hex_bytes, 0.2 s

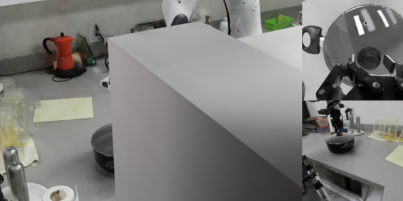R -102 869 1371, 1 100 0, 13 0 -99, 64. Camera 1025, 0 48 88, 100 0 0

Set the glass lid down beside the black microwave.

7F98057F78028137FDBB4
